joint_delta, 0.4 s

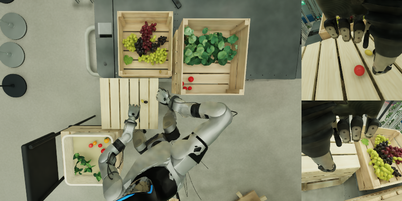R joints -37 -82 88 -25 -46 25 -4, 171 -210 276, -19 -7 -98, 80 57 -20, 45, tips -18 63 142, -18 126 146, -20 81 88, -31 82 80, -48 89 77. L joints -41 28 -86 8 52 29 -11, 180 -7 194, -22 -3 -97, 74 -65 -15, 49, tips 3 62 144, 2 127 144, 11 84 89, 24 88 82, 39 94 78. Camera 252 -172 987, -8 6 -99, -56 -83 0

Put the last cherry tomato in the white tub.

R500500500500500500500503t500500500i500499500r500500500 L489470494551505481526499l500500500
